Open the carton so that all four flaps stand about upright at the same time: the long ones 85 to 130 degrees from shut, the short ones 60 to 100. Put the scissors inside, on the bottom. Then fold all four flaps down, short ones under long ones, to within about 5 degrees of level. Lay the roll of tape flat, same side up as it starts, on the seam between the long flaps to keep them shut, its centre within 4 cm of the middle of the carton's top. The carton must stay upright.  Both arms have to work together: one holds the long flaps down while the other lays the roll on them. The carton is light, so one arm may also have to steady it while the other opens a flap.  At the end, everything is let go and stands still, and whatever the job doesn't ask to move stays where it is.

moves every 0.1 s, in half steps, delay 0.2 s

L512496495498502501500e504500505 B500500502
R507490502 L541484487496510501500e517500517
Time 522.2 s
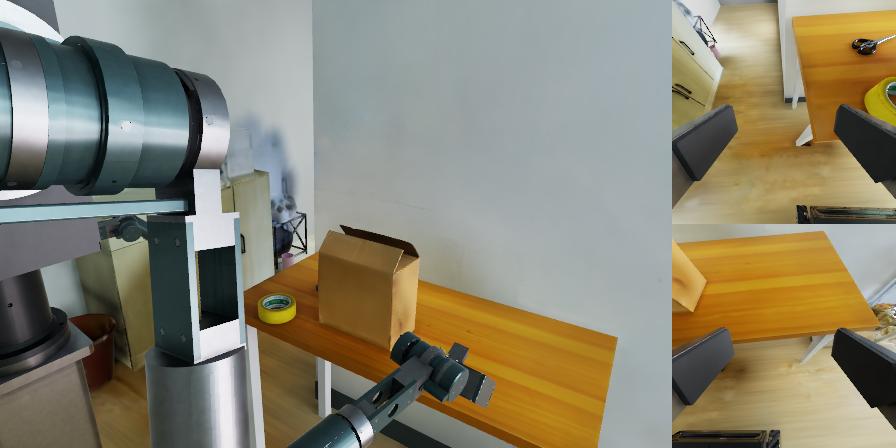C520 R557642417547566558575503434080e470598308 L399642552546567558578502437080e307597447 E500541

R508490501 L581470469490520501500e535498533
R506494501 L615452448487532500500e551496549
R503496500 L636432426487544503500e563490560
L647414398485556504500e575482568
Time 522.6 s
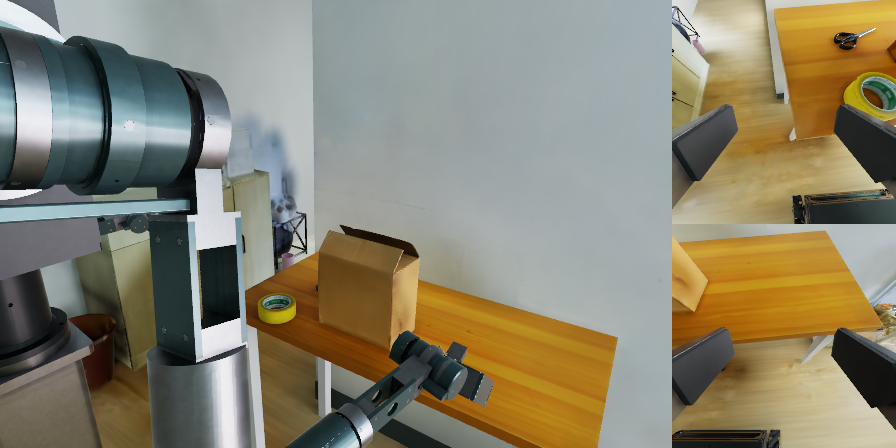C520 R557642418547567558576503435080e470598308 L410640545550572548570499429080e312597452 E500541

L647394373490570503500e583474574
L627384355497578505500e583464574
L597380344501584507500e583456574
L564380345506588508500e579450570
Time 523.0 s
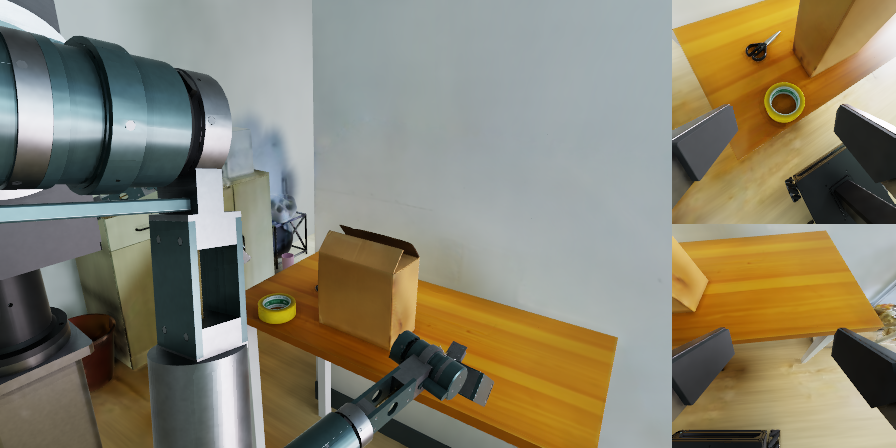C520 R557642418547567558576503435080e470598308 L440622519561578513530492405080e328593466 E500541

L530390361512584508500e572446562
L504408382514576507500e562448553
L489428408514566507500e550454541
L483446436511550507500e538462530
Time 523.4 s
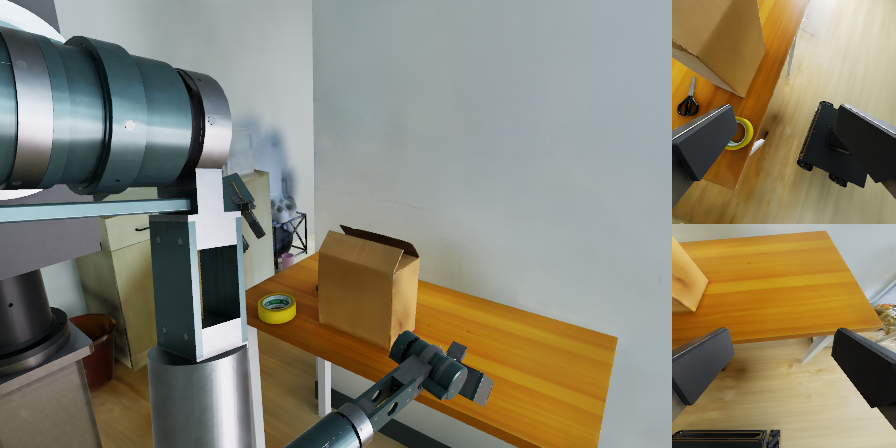C520 R557642418547567558576503435080e470598308 L450599486551583478466496406080e344583480 E500541

L489468468507528502500e521476519
L498486491503510500500e506492508
L500496500
hold
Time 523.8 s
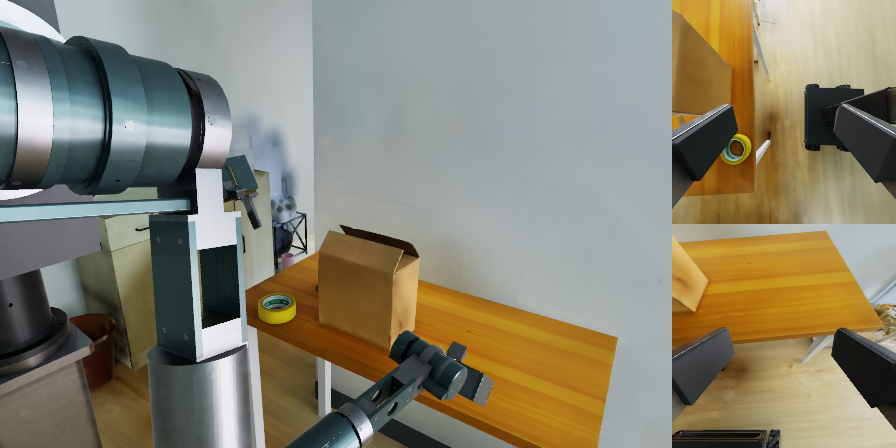C520 R557642418547567558576503435080e470598308 L448589474539586469438499421080e351576485 E500541

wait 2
R498502507500500503500e502500506
R490502529502500512500e512500524
R480502561505500522500e524498545
R469498588506498529500e535494567
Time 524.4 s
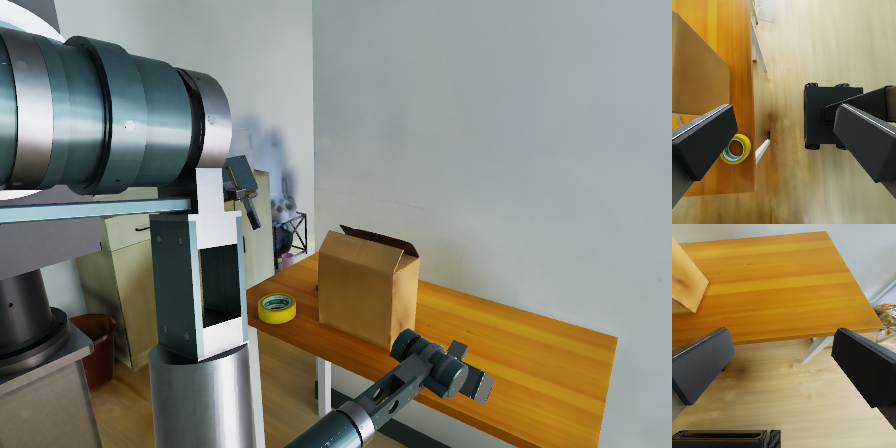C520 R557642419546567558576504435080e471598310 L448589474538587468438499422080e352576486 E500541

R457484611507494536500e545488585
R442468630508492540500e552478600
R425450641506488545500e558466610
R412432641502484546500e562452618
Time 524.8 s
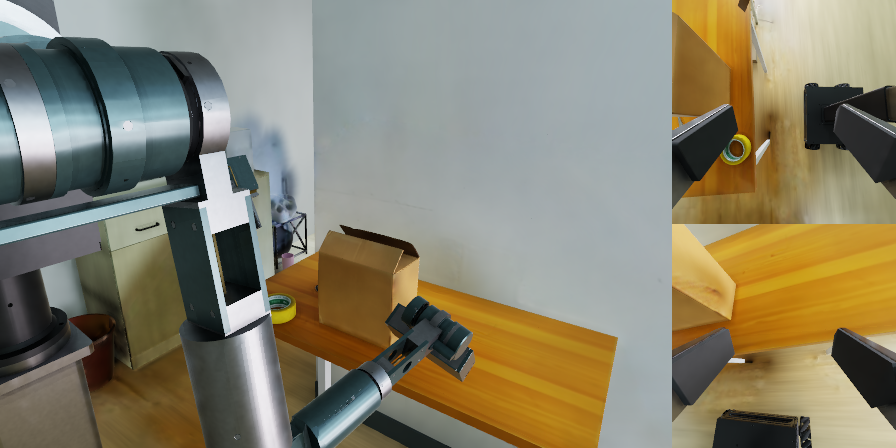C520 R548641439527574561573526437080e479595325 L448589473538587468437499422080e352576486 E500541

R408416630496482542500e562440620
R402398616492478540500e559426617
R402382598488476536500e555414613
R405378574486476530500e548408601
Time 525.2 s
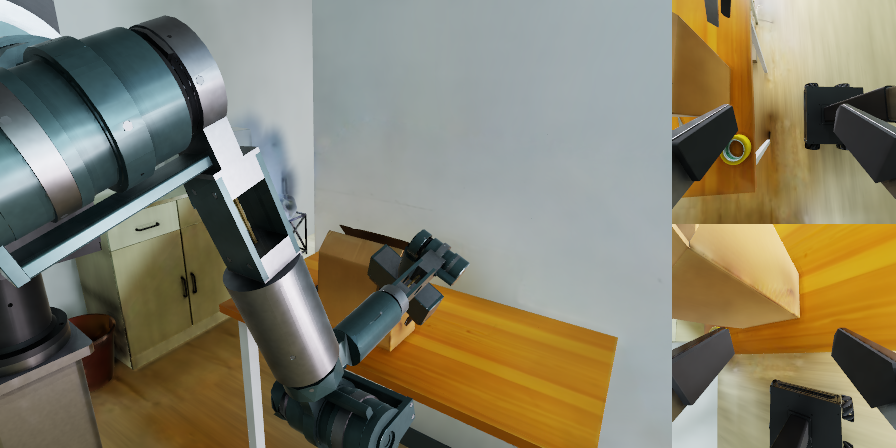C520 R528627466493579561567549445080e492585348 L448589473538587468437499422080e352576486 E500541

R416380552485478523500e539408587
R427384535484480518500e532408575
R439400517483484514500e523416562
R455416509485486507500e517428548
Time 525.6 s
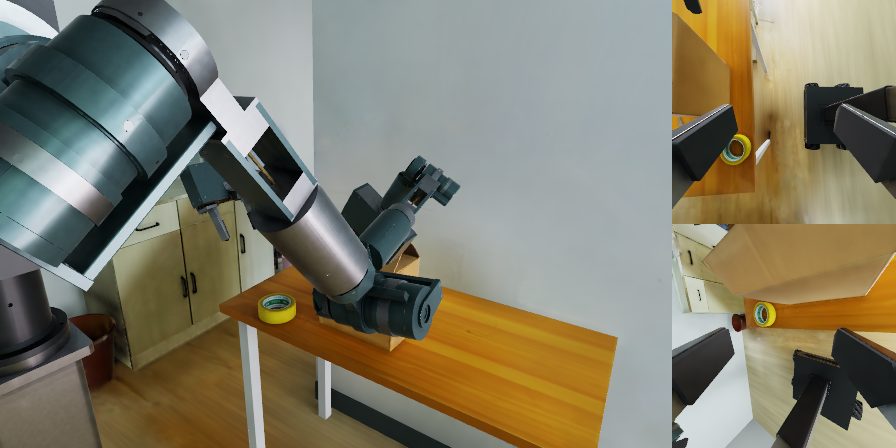C520 R508602480465581548564558449080e501567369 L448589474538587468437499422080e352576486 E500541

R470438502488490505500e511444532
R482462500494494502500e507468518
R494486502e502488506
hold
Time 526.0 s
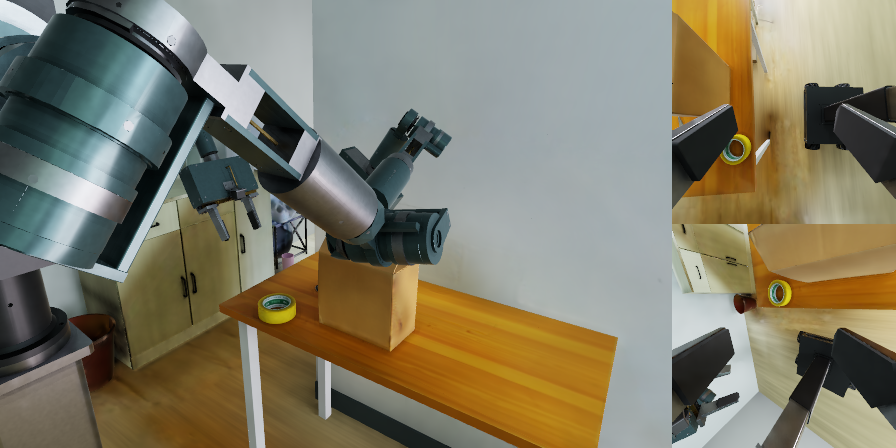C520 R499587481456582536565557449080e505553378 L448589474538587468437499422080e352576486 E500541

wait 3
B505499500
B509497500
B514496500
B517495501
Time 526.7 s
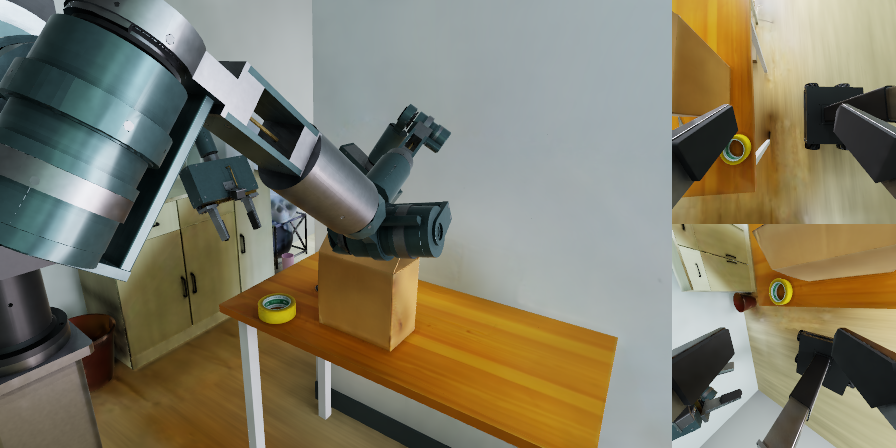C520 R499586481455582535565557449080e505552379 L448589474538587468437499422080e352576486 E500541

B518494501
B518494501
B518493501
B518493501
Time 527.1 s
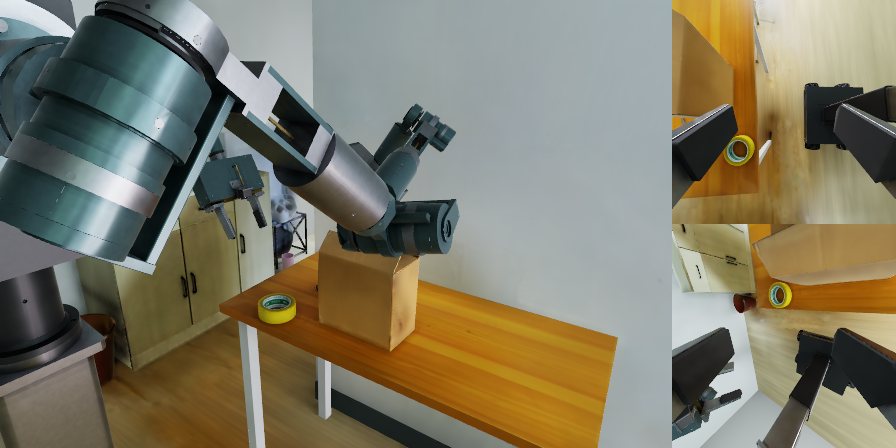C520 R501586484455582535565557449080e508552381 L451589476538587468437499422080e355576488 E500541

B519493501
B519494501
B519494501
B518494501
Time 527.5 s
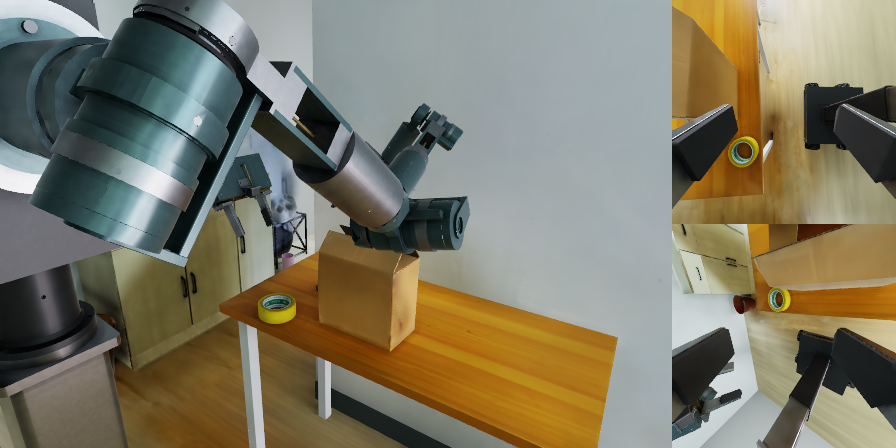C520 R506586487455582535565557449080e513552384 L455589479538587468438499422080e359576491 E500541

B518494501
B518493501
B518493500
B518493501
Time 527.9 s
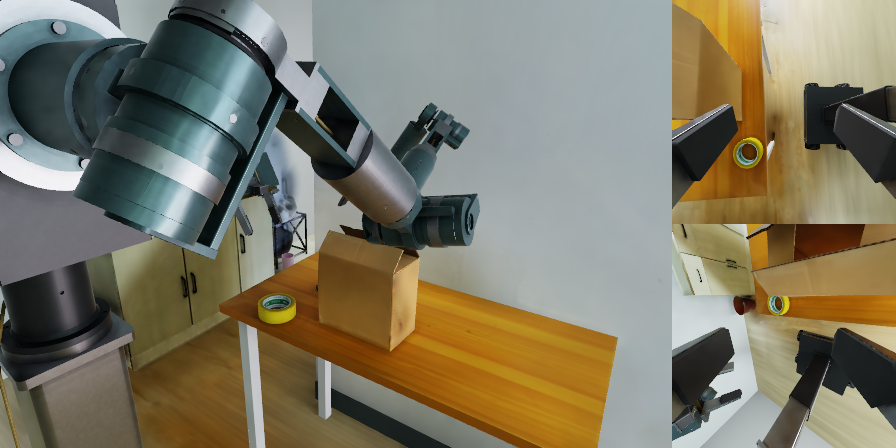C520 R510586490455582535565557450080e517552387 L459589482538587469438499422080e363576494 E500541

B518494501
B518494501
B518494501
B518493501
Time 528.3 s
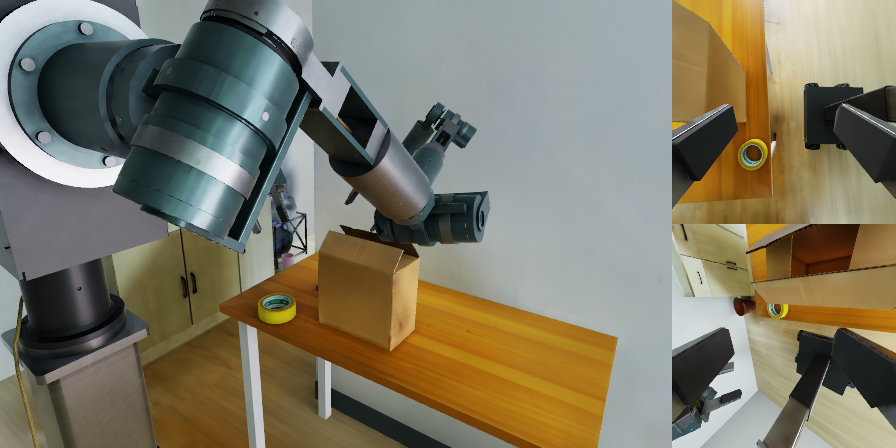C520 R514586493455582535565557450080e521552390 L463589485538587469438499422080e367576496 E500541

B518493501
B518493500
B518494500
B518494501
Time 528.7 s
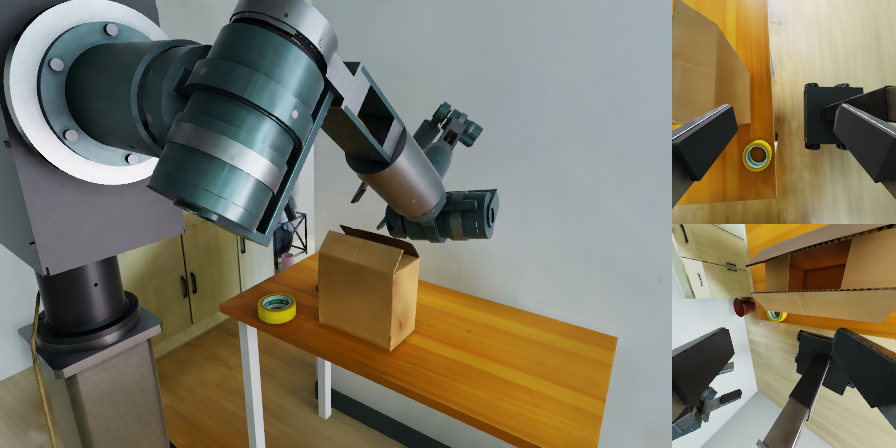C520 R518586495455582535565557450080e525552393 L467589487538587469438499422080e371576499 E500541

B518494501
B519494501
B519493501
B519493501
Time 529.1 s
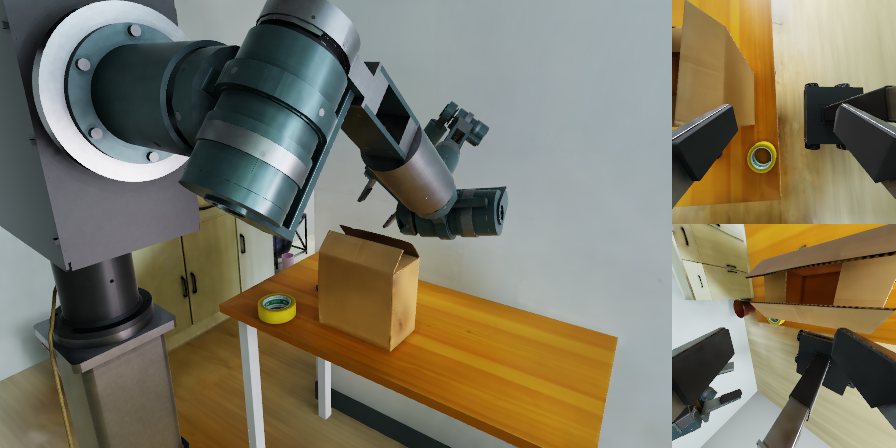C520 R521586498455582535565557450080e529552396 L471589490538587469438499422080e375576502 E500541

B518493501
B518494501
B518494501
B518494501
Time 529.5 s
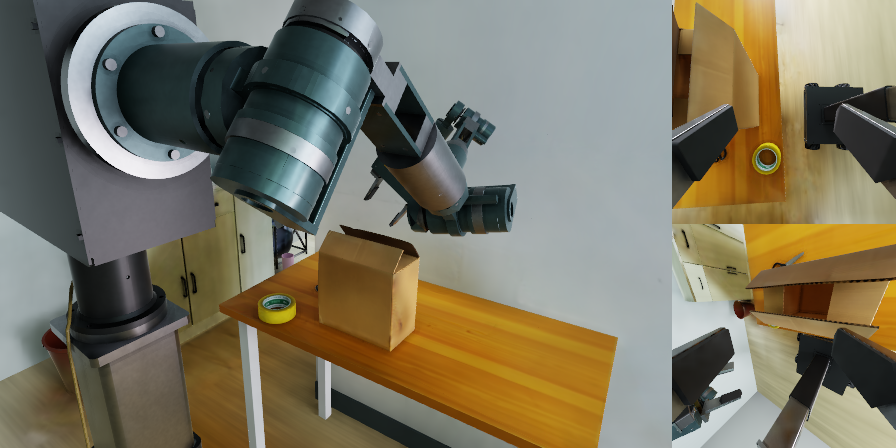C520 R526586501455582535565557450080e533552399 L475589493539587469438499421080e379576504 E500541

B518494501
B518493501
B518493501
B518493501
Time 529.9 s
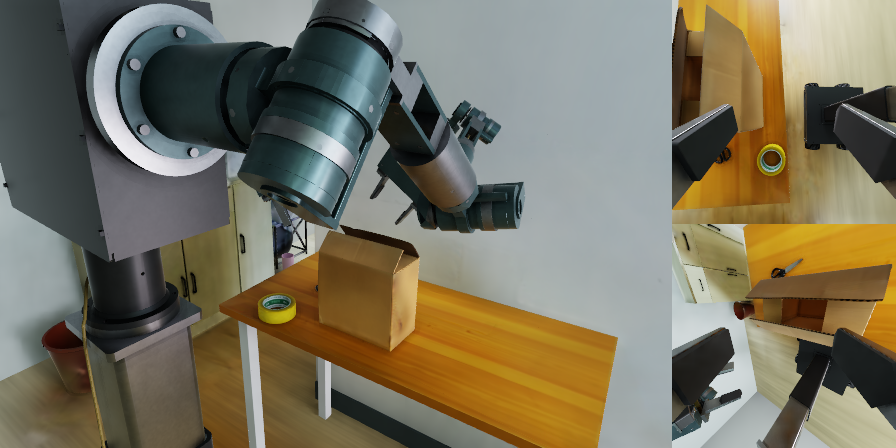C520 R529586504455582535565557450080e537552401 L478589495539587469438499421080e382576507 E500541

B518494500
B518494500
B518494501
B518493501
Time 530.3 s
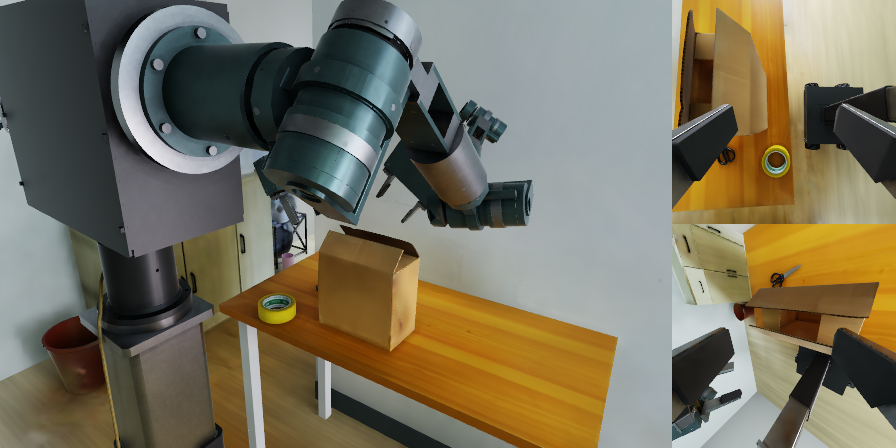C520 R533586507455582535566557450080e541552405 L483589499539587469438499421080e387576510 E500541

B518493501
B519493501
B519494501
B519494501
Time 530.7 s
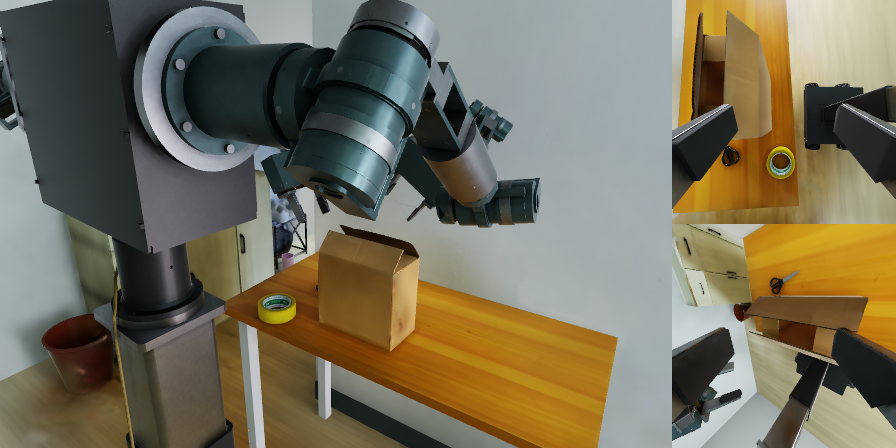C520 R537586510455582534566557450080e545552407 L487589501539587469438499421080e391576512 E500541

B518494501
B518494501
B518493501
B518493501
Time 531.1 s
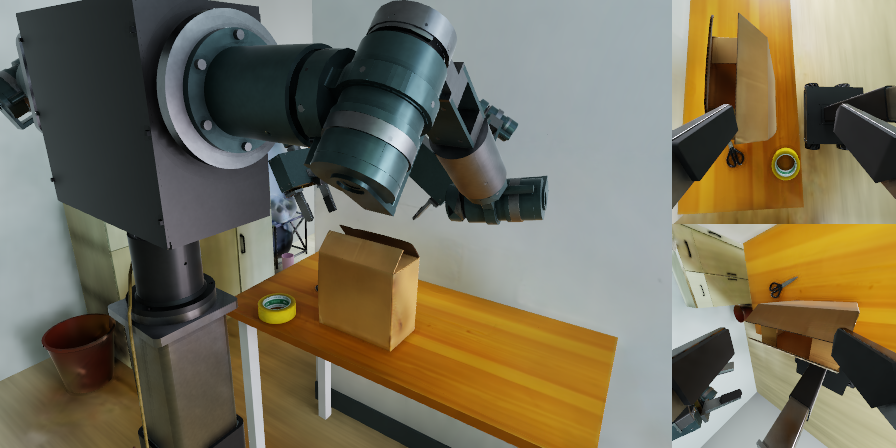C520 R541586513455582534566557450080e549552411 L491589504539587469439499421080e394576515 E500541

B518493501
B518494501
B518494501
B518494501
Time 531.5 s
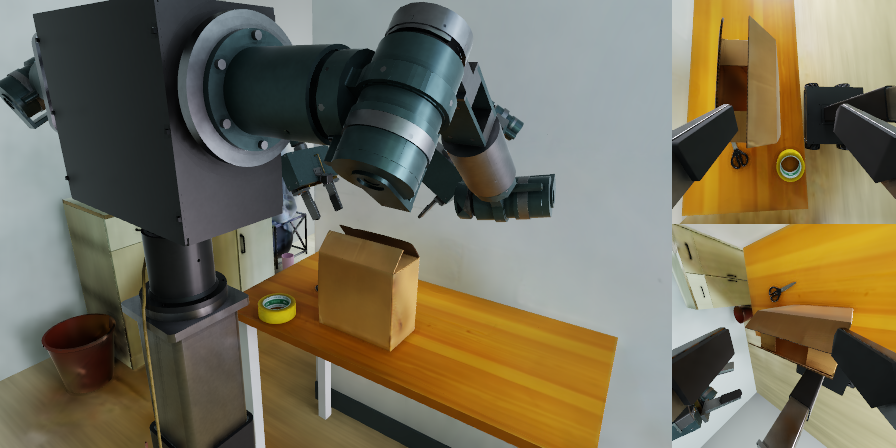C520 R545586515455582534566557450080e553552413 L494589507539587469439499421080e398576517 E500541

B518493501
B518493501
B518493500
B518494501
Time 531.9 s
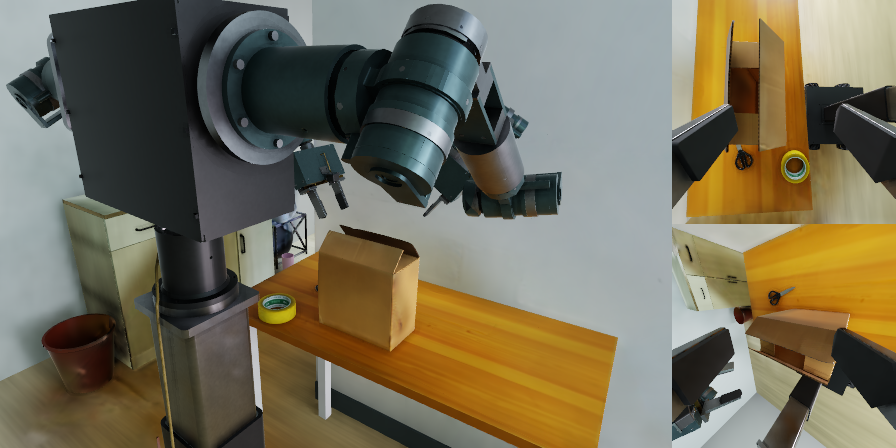C520 R549586519455582534566557450080e557552416 L499589510539587469439499421080e402576520 E500541

B518494501
B518494501
B518494501
B518493501
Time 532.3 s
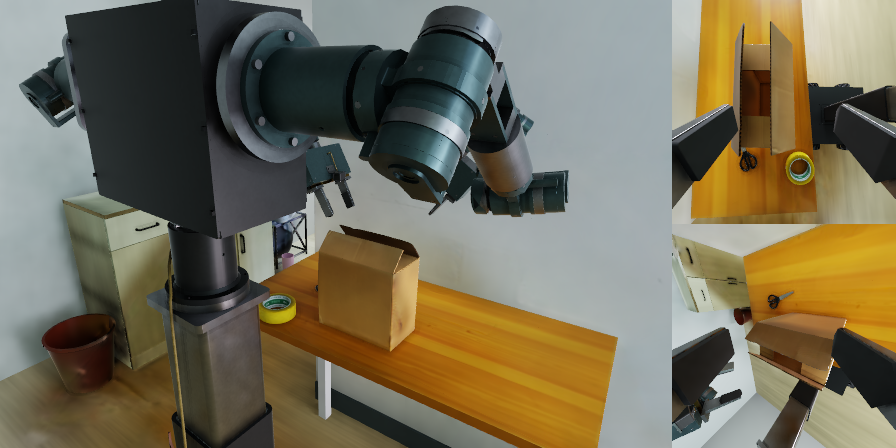C520 R552586521455582534566557451080e561552419 L502589512539587469439499421080e406576523 E500541

B518493501
B518493501
B519494501
B514495500
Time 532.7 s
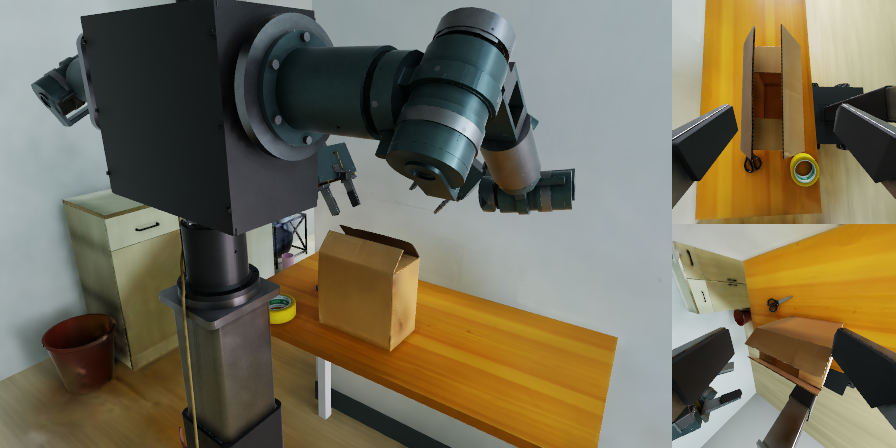C520 R557586524455582534566557451080e565552422 L506589516539587469439499421080e410576526 E500541

B509497500
hold
hold
hold
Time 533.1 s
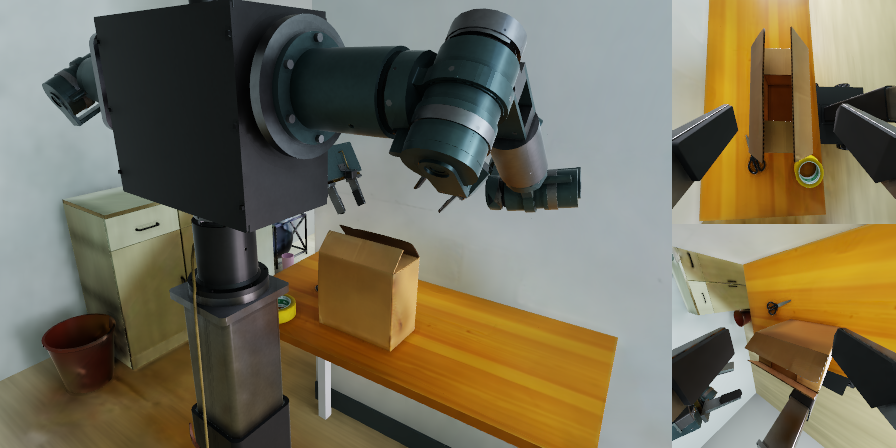C520 R560586527455582534566557451080e569552424 L509589518539587469439499421080e413576528 E500541

hold
L506510498500500500460
L513520494500498500460
L514522492500498500460
L514522492500500500460
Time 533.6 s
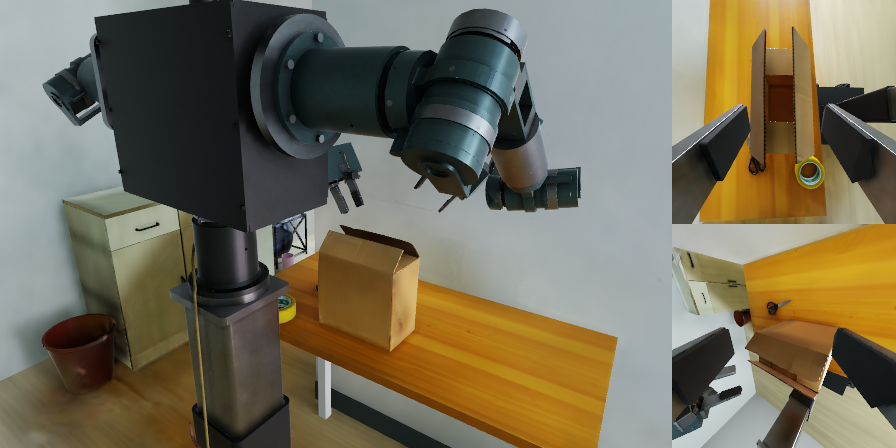C520 R560586527455582534566557451080e569552424 L510590518539587469439499420052e413576528 E500541

L515522493500500500472
L511518494500500500492e493498508
L511518491e493496511
L513522494
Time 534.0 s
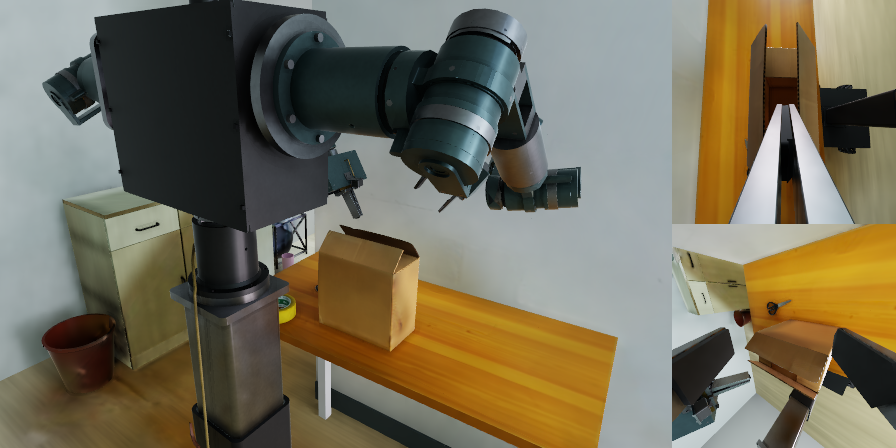C520 R560586527455582534566557451080e569552424 L514595516540586470440500420000e413577526 E500541

L513522494
L514522492
L514522492
L511516494
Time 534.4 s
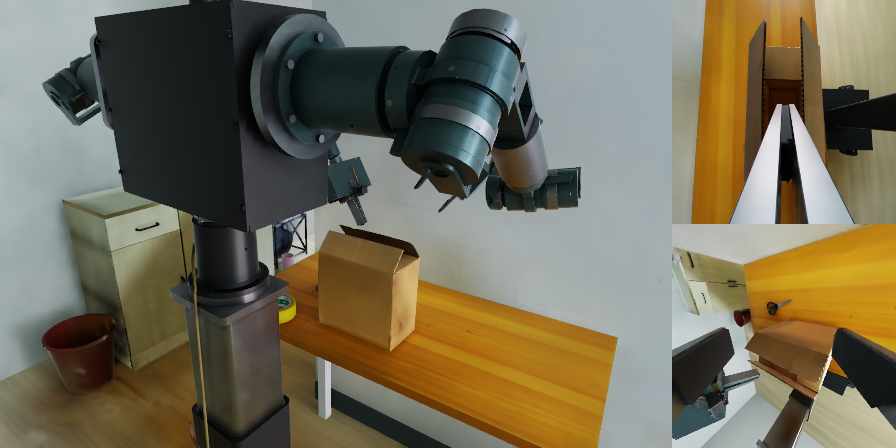C520 R560586527455582534566557451080e569552424 L516599515540587470440500420000e413577527 E500541

L506520495e491500507
L505526496e488500510
L504528499
L503528498
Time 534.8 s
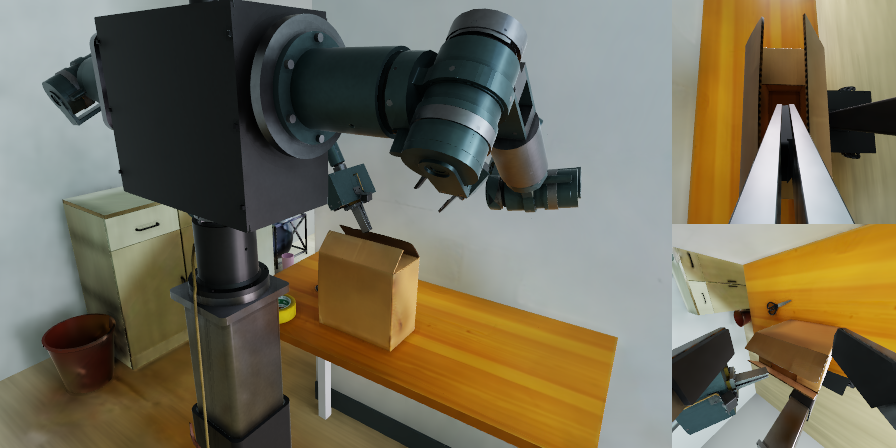C520 R560586527455582534566557451080e569552424 L519604513540586470440500420000e413577526 E500541

L502526496
L502520496
L497508493499500498540
L491500489499500498540
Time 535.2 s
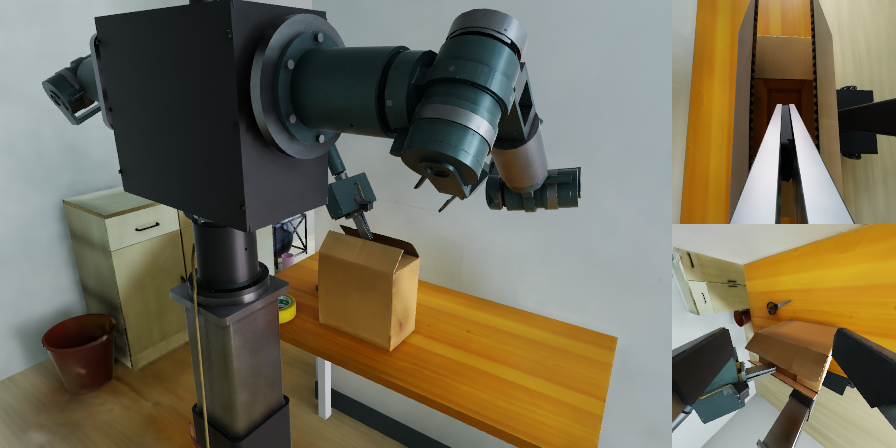C520 R560586527455582534566557451080e569552424 L520609513540587470440500420000e412578526 E500541

L489498486500500500540
L492496486500500500540e491500507
L490496488500500500526e492498509
L490498490501500502505
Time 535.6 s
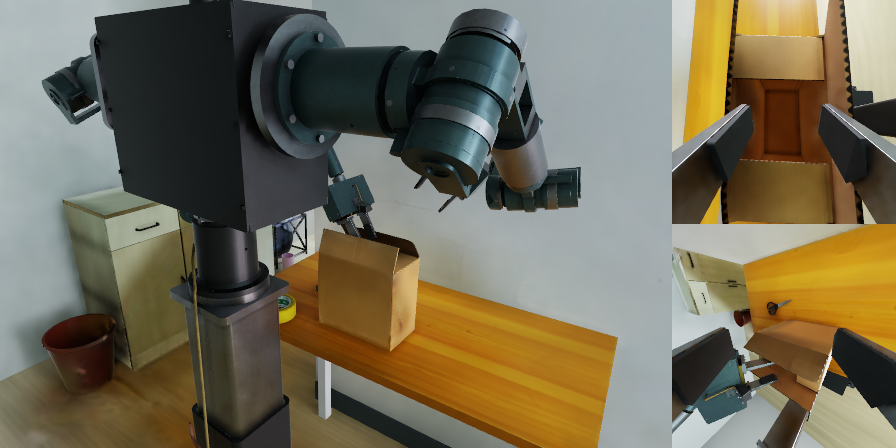C520 R560586527455582534566557451080e569552424 L519609511541586469440500420053e411579525 E500541

L491496489
L491494489
L491496489
L493496488
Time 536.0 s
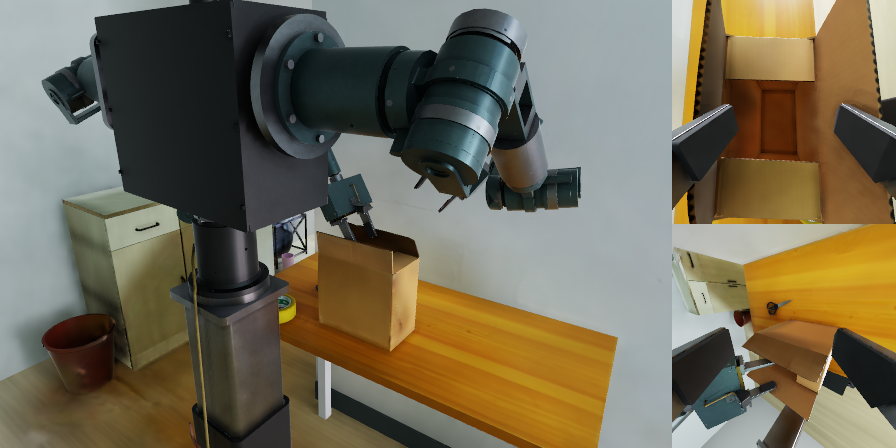C520 R560586527455582534566557451080e569552424 L516608508540586470440500420080e409580526 E500541

L502498503
L514500517
L517500522
L517498525
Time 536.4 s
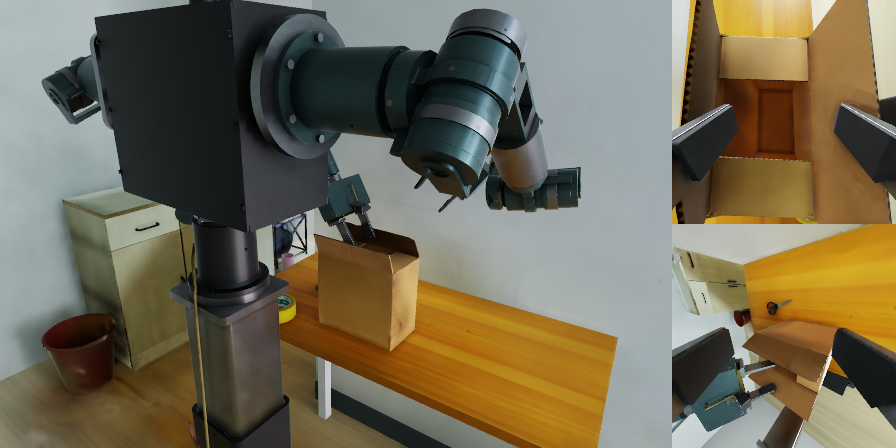C520 R560586527455582534566557451080e569552424 L516608507540587470440500420080e409580526 E500541

L516498523
L511498514
L512498516
L516500520
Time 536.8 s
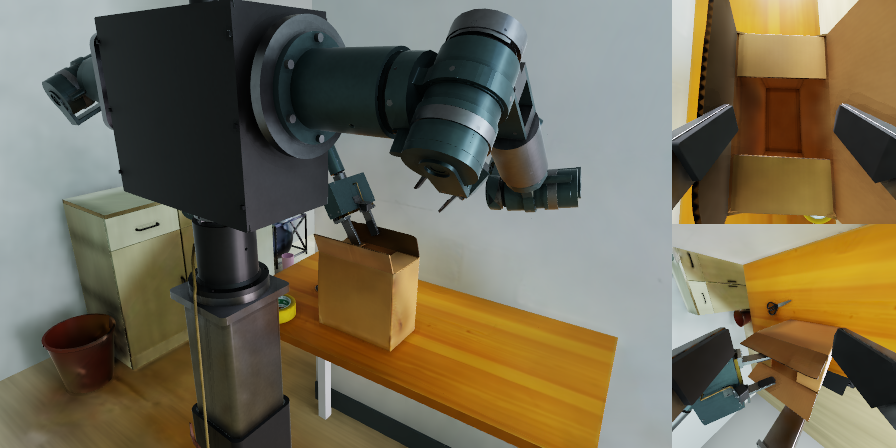C520 R560586527455582534566557451080e569552424 L519608512539587470440500420080e411577527 E500541

L517500525
L516498523
L517498522
L512498516
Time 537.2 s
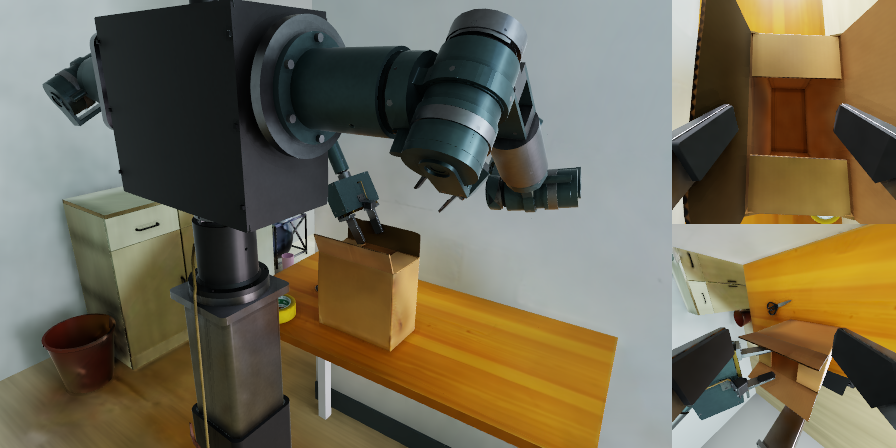C520 R560586527455582534566557451080e569552424 L522609516539587470440500420080e414575528 E500541

L498480497e497490515
L488464482e493492516
L471446480
L454434481
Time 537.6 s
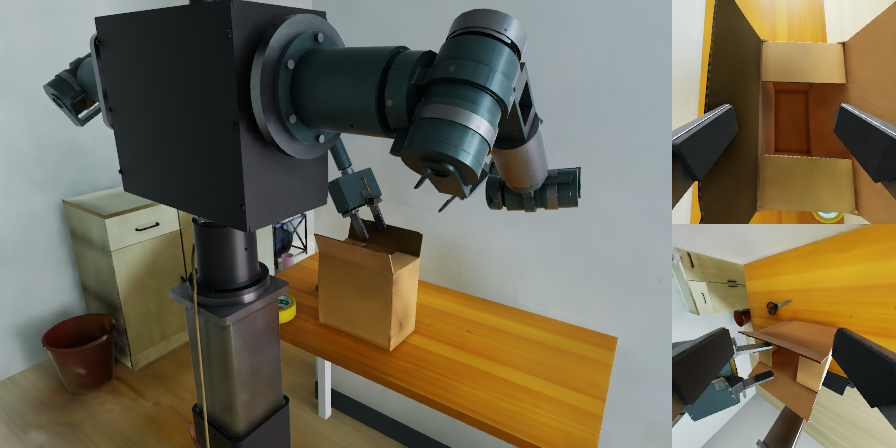C520 R560586527455582534566557451080e569552424 L524605517540586469440500420080e415573531 E500541

L473460488
L496490498
hold
hold
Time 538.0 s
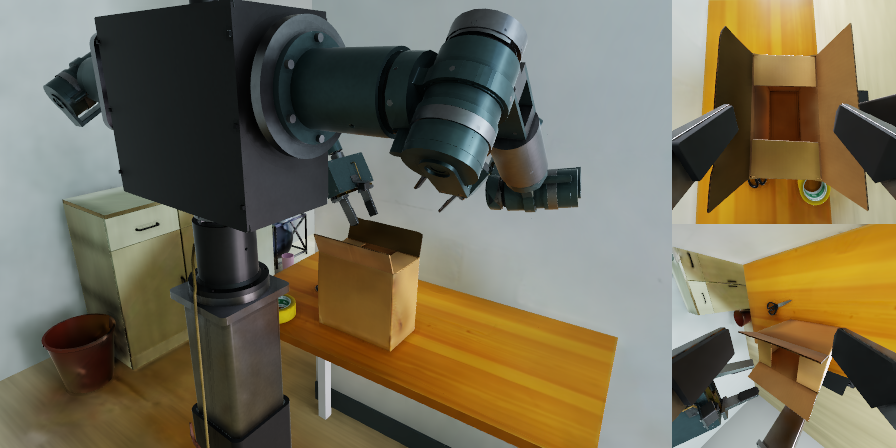C520 R560586527455582534566557451080e569552425 L517596514540587470440500420080e413572533 E500541

Le499502498
L503502498496494501500e499502498
L505502496493486503500e499502498
L505504496492482506500e502500499
L508504494489478506500e503500498
L509504493486472508500e503502495
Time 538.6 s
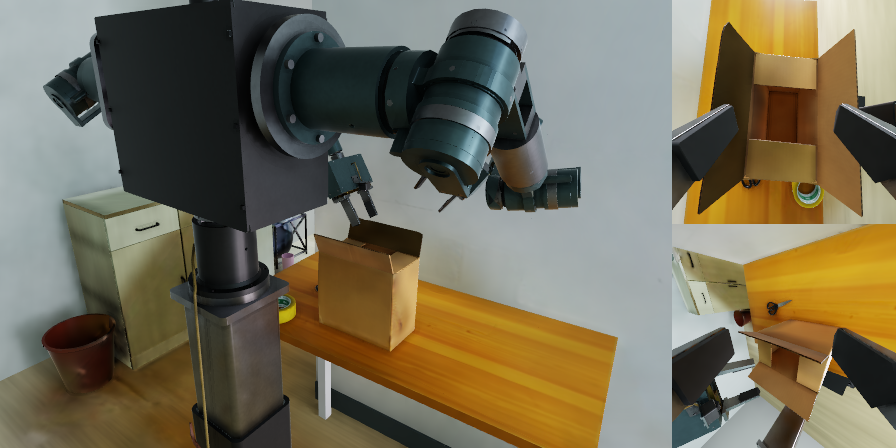C520 R560586527455582534566557451080e569552425 L518596514540586469446496416080e413573532 E500541

L511508491483470511500e506502495
L512506490480466511500e505502496
L512506490480462511500e503502495
L513508487480462513500e505502493
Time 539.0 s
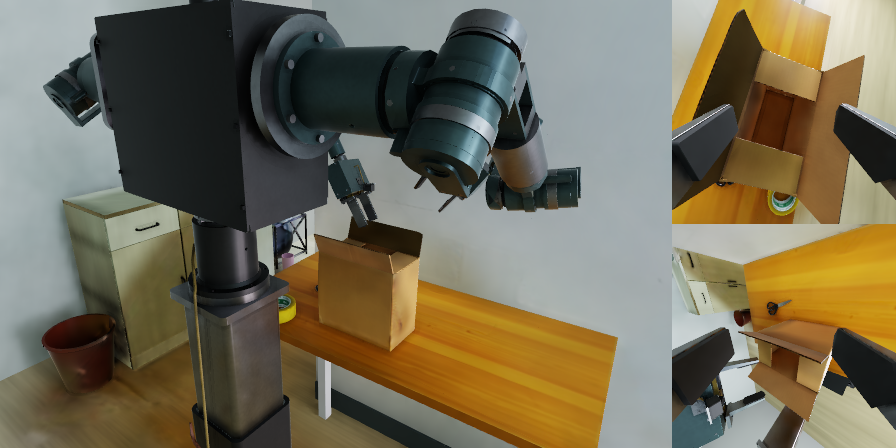C520 R560586527455582534566557451080e569552425 L520597513541586469467482407080e414573532 E500541

L513508487478460515500e506500495
L516506488477458513500e505502493
L514508486477458513500e505502493
L513508487477460513500e505502493
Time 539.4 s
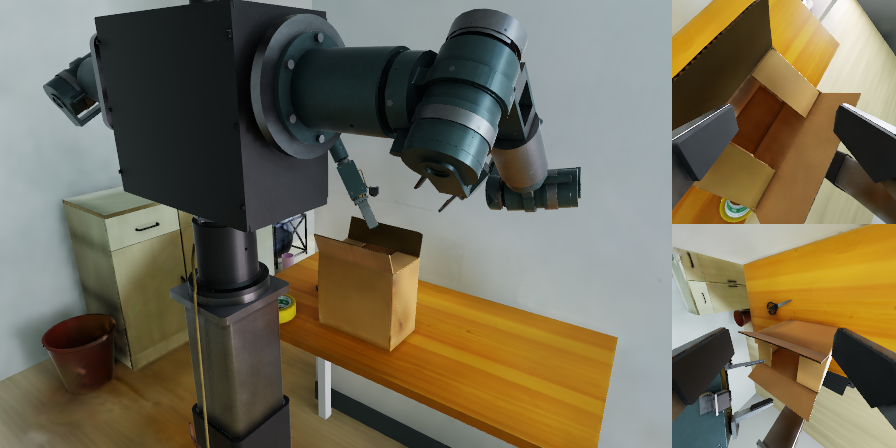C520 R560586527455582534566557451080e569552425 L523599510543584468499465406080e415573531 E500541

L513508487477462513500e505502493
L513508487478462515500e506500495
L512506490478464515500e506500495
L512506490479466512500e505502493
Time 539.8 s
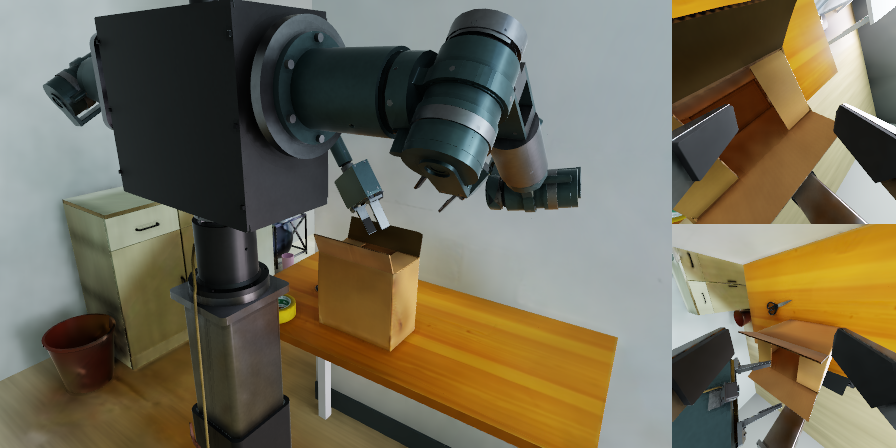C520 R560586527455582534566557451080e569552425 L526601507544583467532451419080e416574529 E500541

L510506490483468511500e503502495
L508504491485472510500e505500496
L508504491486478508500e503500498
L506504495488482507500e503500498
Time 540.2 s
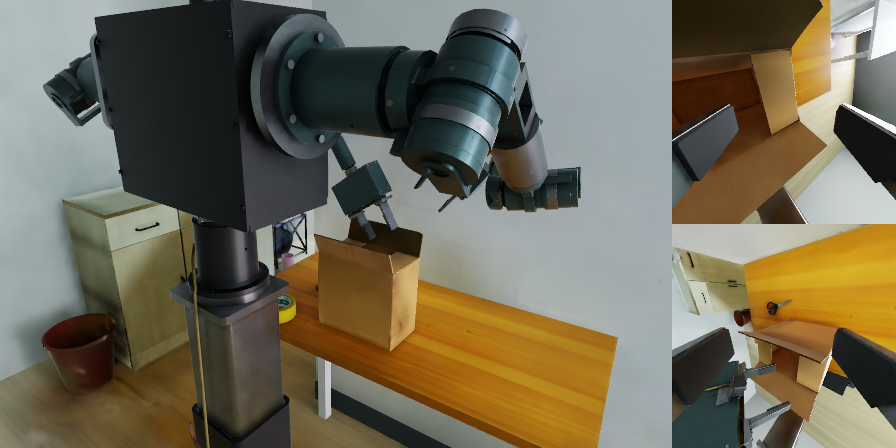C520 R560586527455582534566557451080e569552425 L529602505545582466555444438080e417574528 E500541

L505502496493486503500e502502496
L503502498497492502500e502500499
Le503498500
hold
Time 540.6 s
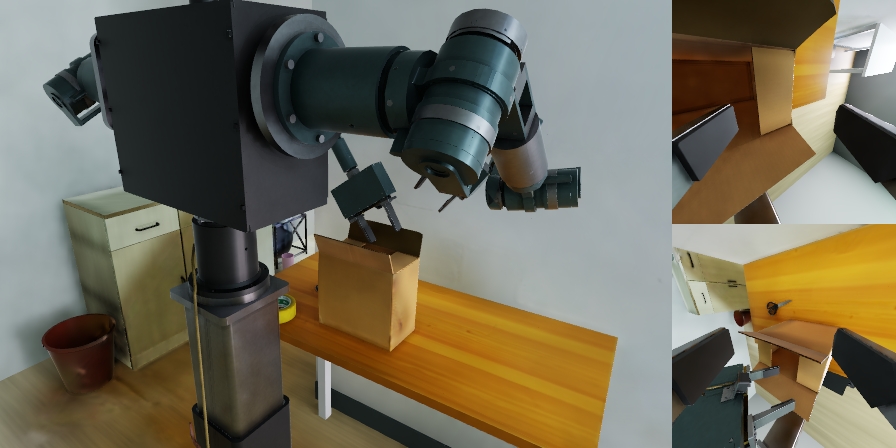C520 R560586527455582534566557451080e569552425 L530603504546582466565443450080e417574528 E500541

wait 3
L505510496
L509520493
L509522493
L510524490
